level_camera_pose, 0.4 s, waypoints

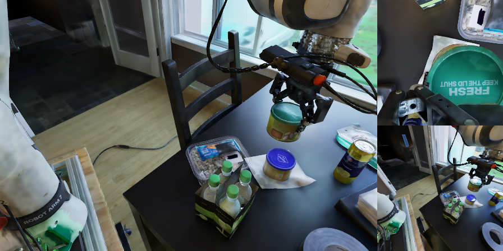R 239 366 431, -13 99 -7, -43 0 90, 82. Camera 593, -2 66 75, 100 2 0
R560591358487599493457500590082

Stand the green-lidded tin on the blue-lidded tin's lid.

R573612364487599493456500590042
